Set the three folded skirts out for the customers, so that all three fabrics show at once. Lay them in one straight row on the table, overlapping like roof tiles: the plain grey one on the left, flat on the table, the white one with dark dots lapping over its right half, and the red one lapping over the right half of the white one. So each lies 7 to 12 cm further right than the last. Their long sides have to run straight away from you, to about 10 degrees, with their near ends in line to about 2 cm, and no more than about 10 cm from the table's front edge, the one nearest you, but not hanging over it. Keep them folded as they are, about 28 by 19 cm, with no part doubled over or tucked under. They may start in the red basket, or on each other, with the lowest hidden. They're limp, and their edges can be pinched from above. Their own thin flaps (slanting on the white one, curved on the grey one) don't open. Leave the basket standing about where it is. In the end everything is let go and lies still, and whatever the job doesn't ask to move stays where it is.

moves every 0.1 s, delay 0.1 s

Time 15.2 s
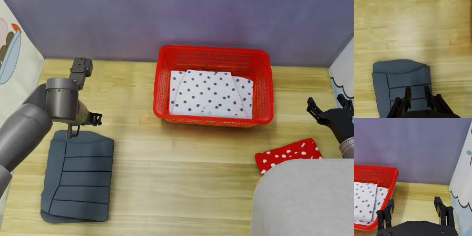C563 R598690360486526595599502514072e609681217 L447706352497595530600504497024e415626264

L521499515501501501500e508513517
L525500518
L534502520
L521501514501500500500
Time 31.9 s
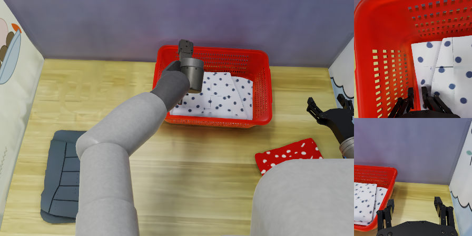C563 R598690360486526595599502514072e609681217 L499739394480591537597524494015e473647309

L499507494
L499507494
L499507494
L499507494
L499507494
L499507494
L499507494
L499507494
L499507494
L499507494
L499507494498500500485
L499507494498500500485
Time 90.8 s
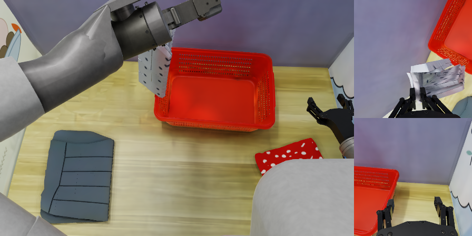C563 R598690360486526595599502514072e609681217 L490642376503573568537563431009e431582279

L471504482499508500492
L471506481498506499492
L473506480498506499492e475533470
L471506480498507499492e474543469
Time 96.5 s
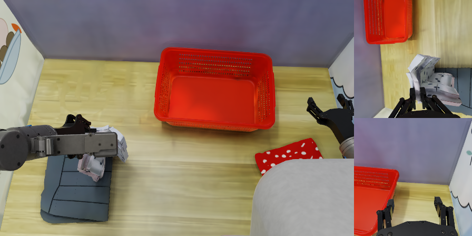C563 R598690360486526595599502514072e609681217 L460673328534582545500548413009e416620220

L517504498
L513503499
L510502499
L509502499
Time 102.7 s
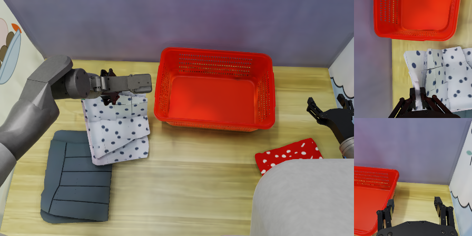C563 R598690360486526595599502514072e609681217 L466697372524584548507548413009e417620270

L498526518
L497526515
L497526515499499500492
L497529519
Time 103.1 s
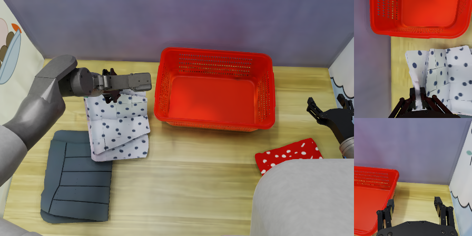C563 R598690360486526595599502514072e609681217 L465704378524584548508548413009e419622275

L498524514
L497525513498499501492
L497529517
L499524512
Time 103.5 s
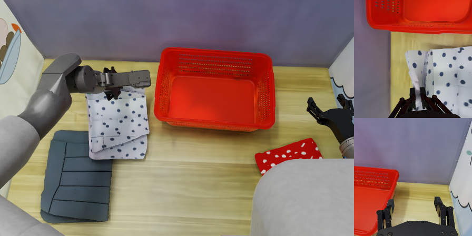C563 R598690360486526595599502514072e609681217 L463714386523584548509548413009e424627283

L498524512498499500492e513516513
L497527516e518520517
L499530516497500499492
L498526513
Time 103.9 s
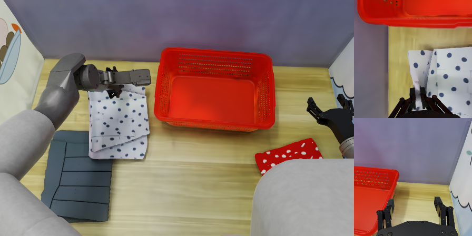C563 R598690360486526595599502514072e609681217 L462724392523585547510546412009e430632289

L499516508
L500515505498499500492
L500515505
L501516504498500500492
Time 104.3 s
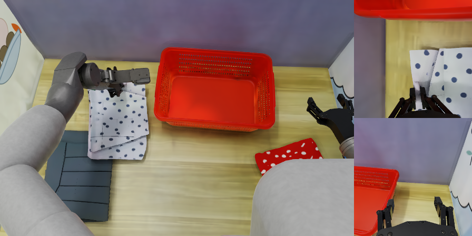C563 R598690360486526595599502514072e609681217 L461730396523586546510545411009e436636294

L500511502
L501509501
L501509500498500500492
L502510500
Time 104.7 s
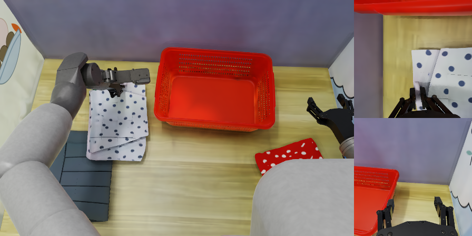C563 R598690360486526595599502514072e609681217 L461734398523586545511543411009e440639296

L502509500
L502507500
L502507500498501500492
L502508500
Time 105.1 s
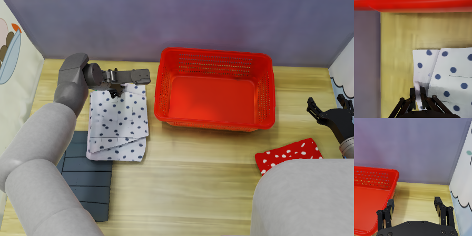C563 R598690360486526595599502514072e609681217 L461736399523587544511542410009e442640298

L501506499499500500516
L501504498499500500516
L501503498499500500513
L502503498
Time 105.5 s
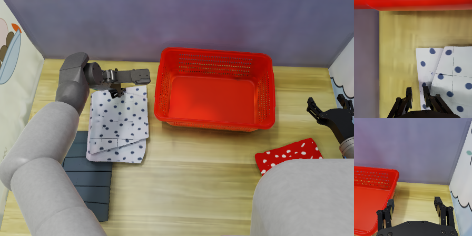C563 R598690360486526595599502514072e609681217 L461737399523587543511542410022e444641299

L503502498
L503502498
L502502498
L501502498
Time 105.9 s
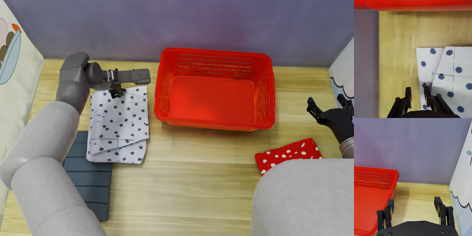C563 R598690360486526595599502514072e609681217 L461737399523587543511541410023e444641299

hold
hold
hold
L499488495
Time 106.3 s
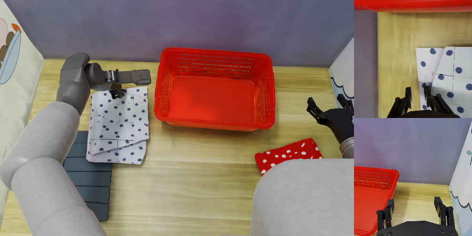C563 R598690360486526595599502514072e609681217 L461738399523588542510541409023e443640298

L499476491
L500466483499500500512
L503464474498501500512
L505472469497501499514
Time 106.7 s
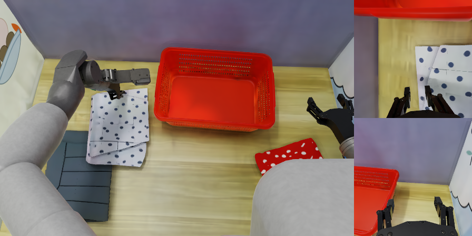C563 R598690360486526595599502514072e609681217 L461731394523589541511539409027e437636295

L506480468497500499508
L506486469497499500505
L506491468497499500500
L507495466496499500500
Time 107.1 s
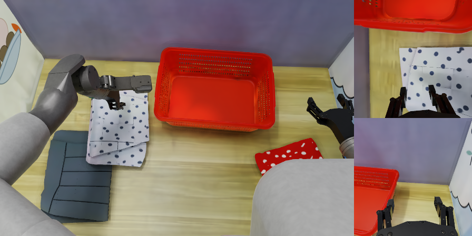C563 R598690360486526595599502514072e609681217 L463723380523591536511534407041e427630286

L507497464496499500500
L504497479e492501485
L503498479498500500500e493502485
L505499472497498500500
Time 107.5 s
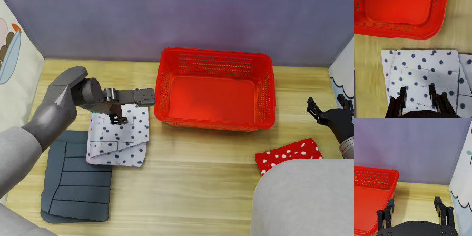C563 R598690360486526595599502514072e609681217 L466722367522593531512529405041e422628279

L507500465496498500500
L504499479
L503504479499500500500
L503509473498499501500
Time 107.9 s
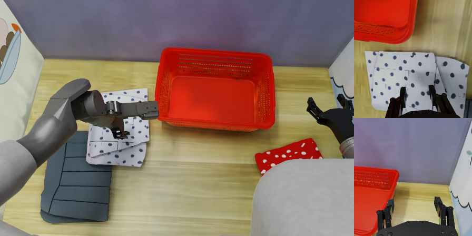C563 R598690360486526595599502514072e609681217 L468723356522594527514524404041e419628274

L504511469496499500500
L503510476
L501510482499499500500
L501510484
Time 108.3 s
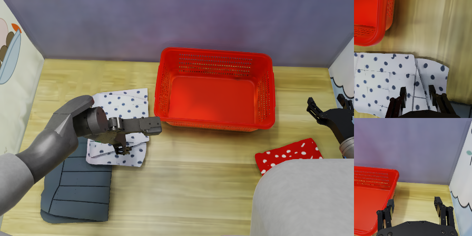C563 R598690360486526595599502514072e609681217 L469727345521595523515521403041e417627269

L501508488499499500500
L500506491
L499504495
L499503495
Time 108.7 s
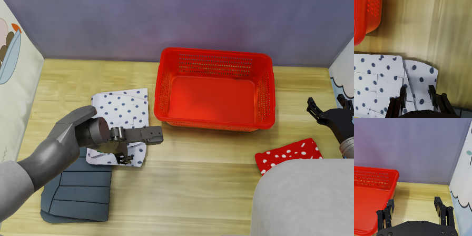C563 R598690360486526595599502514072e609681217 L470730340521595522515519403041e417628268

L499503495499500500500
L499503495
L499503496
L500503496
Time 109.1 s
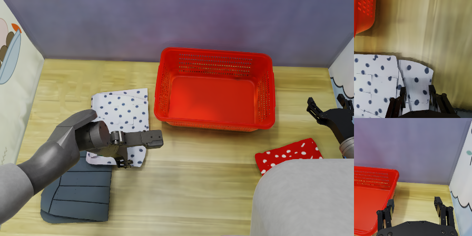C563 R598690360486526595599502514072e609681217 L470732338521596521515518403041e417628267

L500502498
hold
L498499502
L498499502
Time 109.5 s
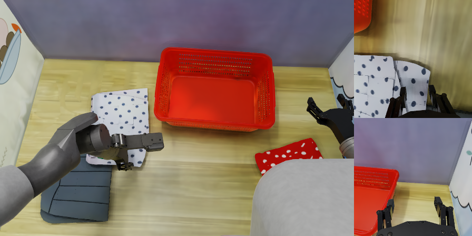C563 R598690360486526595599502514072e609681217 L470732337521595521515518403041e416628266

L499499502
L499499502
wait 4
L489495498500503500500
L478491496500506500500
L469493494500507500500
L471497494500507500500
L480500496499504501500
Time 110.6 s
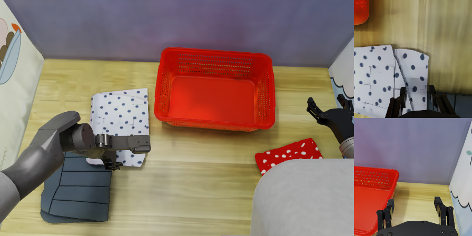C563 R598690360486526595599502514072e609681217 L462730336524595520507519402041e415625262

L485506497499503501500
L488509497500504500500
L489509496
L494510496
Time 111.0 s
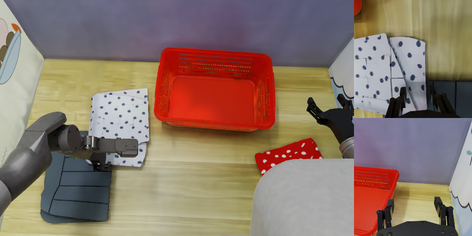C563 R598690360486526595599502514072e609681217 L456731335524595518501519402041e414624260

L498511498
L500512497
L501508497
L501508497
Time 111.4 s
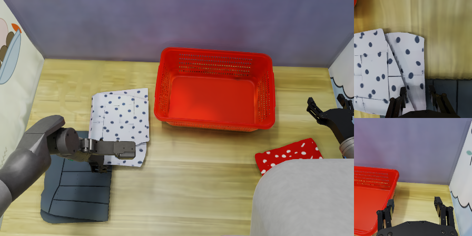C563 R598690360486526595599502514072e609681217 L455734335524595519502519402041e414625261

L501509497
L501510497
L501509496
L500509496
